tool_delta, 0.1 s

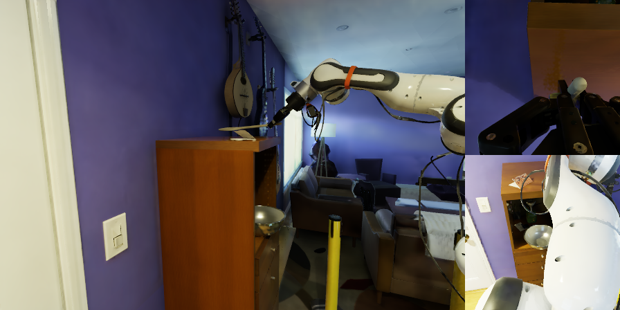R 172 -11 1007, -68 68 28, -37 1 -93, 10. Camera 643, 0 12 99, 100 2 0

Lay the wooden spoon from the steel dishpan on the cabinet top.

R505499524498499500490
